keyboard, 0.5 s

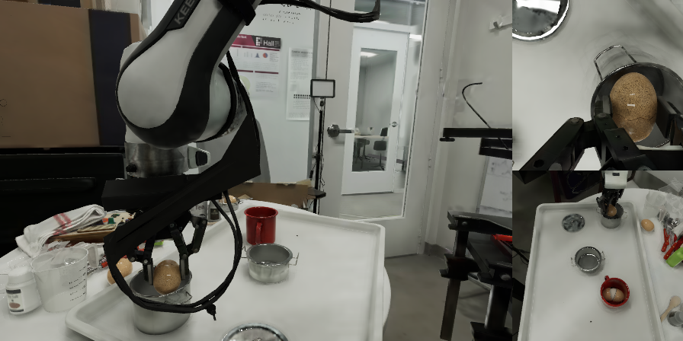R -139 248 414, 2 100 0, -96 2 -29, 44. Camera 331, 0 18 98, 100 -1 0

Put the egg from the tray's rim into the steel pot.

> d2 f15 s1 x40
